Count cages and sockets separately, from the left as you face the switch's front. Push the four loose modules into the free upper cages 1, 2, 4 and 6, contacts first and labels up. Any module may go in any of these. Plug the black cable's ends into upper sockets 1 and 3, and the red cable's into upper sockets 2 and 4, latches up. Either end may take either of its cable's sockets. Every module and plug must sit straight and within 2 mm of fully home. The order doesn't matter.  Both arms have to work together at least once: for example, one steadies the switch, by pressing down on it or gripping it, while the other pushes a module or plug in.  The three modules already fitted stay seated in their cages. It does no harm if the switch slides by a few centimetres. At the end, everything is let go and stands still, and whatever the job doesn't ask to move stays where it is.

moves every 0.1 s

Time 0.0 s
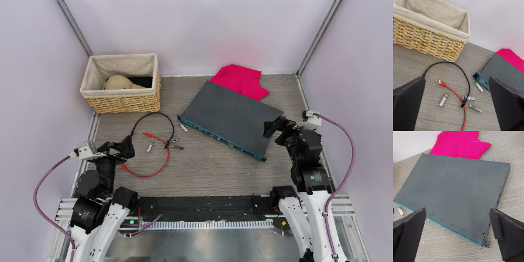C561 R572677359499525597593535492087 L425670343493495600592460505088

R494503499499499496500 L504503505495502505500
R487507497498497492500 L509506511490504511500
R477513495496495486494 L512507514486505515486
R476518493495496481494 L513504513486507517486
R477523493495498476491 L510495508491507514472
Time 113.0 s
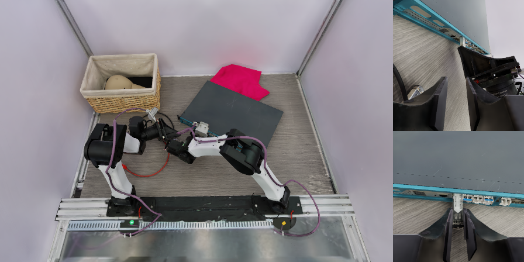C561 R506732379542530585590498456013 L475725378588520543534410473025

R502501499
R502501499
R502501499
R502501499
R501500501497502500490
R500500504494504502490
R500499505494506502490
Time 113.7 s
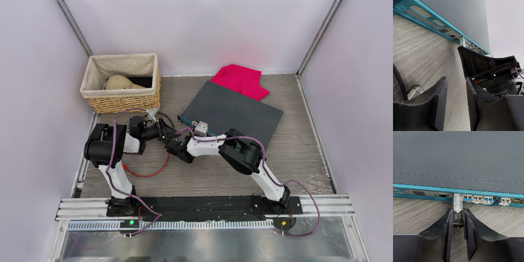C561 R506732379544531584589495455013 L475725378588520543534410473025

R498498504494506504490
R499500504496506505490
R500501505498505506490
R501501506499504506490
R501501508499503506490
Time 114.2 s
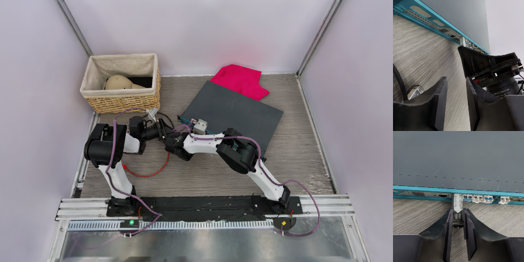C561 R505732379547534581588493452013 L475725378588520543534410473025

R502500509499503505490
R503500510499503505490
R503500510499503505490
R503500510499503505490
R503500510499503505490
R503500510499503505490
R502500509499503505490
R502500509499503505490
R502500509500503506490
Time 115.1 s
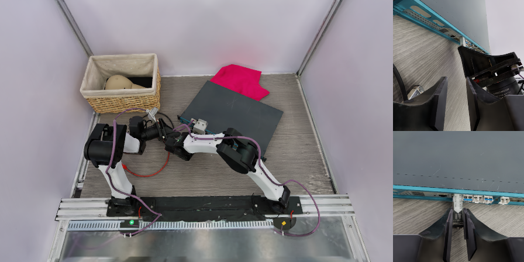C561 R505732379547534581588492452013 L475725378588520543534410473025

R502500509500503506490
R502500509500503506490
R502500509500503506490
R502500509501503506490
R502500509501503506490
R502500509501503506490
R502500509501503506490
R500501505501502506490
R498502500501501506490
R498501501501502506490
R499500502501503506490
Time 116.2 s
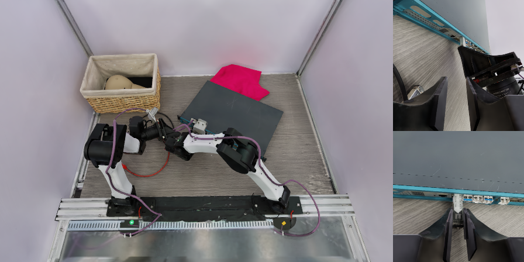C561 R505732379547534581588492453013 L475725378588520543534410473025

R499501503501503506490
R499503504501503506490
R500502505500503505490
R500502506500503505490
R501501507500503505490
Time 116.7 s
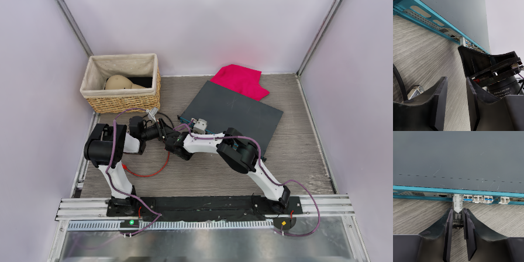C561 R505732380547535581587493452013 L475725378588520543534410473025

R502501508501502505490
R502501508501502505490
R502501508501502505490
R502501508501502505490
R501501508501503506490
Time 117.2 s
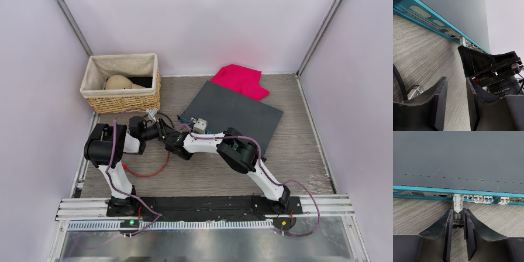C561 R505732380547535581588492452013 L475725378588520543534410473025

R501501508501503506490
R502501508502503506490
R501501507502503506490
R501501507502503506490
R501501507502503506490
R501501508502503506490
R501501508502503506490
R501501507502503506490
R501501507502503506490
R499502504502502506490
R498502500502501506490
R498502501502502506490
R498501502502502505490
R499502503501502505490
R499504503501503505490
R500503504501503505490
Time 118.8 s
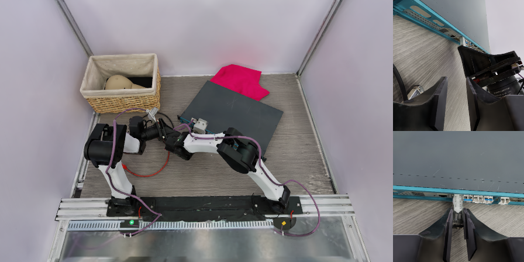C561 R505732380547535581588493452013 L475725378588520543534410473025

R500503506501503505490
R501502507501502505490
R501501508501502504490
R501501508501502504490
R501502507501502505490
